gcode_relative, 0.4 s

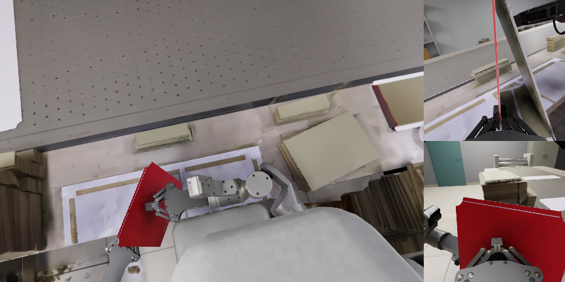R 214 182 190, 5 100 -4, 100 -5 0, 0. L 179 257 73, 86 -51 1, -50 -85 -15, 2. Camera 128 52 840, 31 -7 -95, -22 -98 0

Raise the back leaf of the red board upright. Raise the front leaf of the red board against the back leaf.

T1 G91 G1 X-1.0 Y-1.5 Z-11.2
T2 G91 G1 X0.0 Y0.0 Z0.0 A-0.1 B0.0 C0.1 S0.0
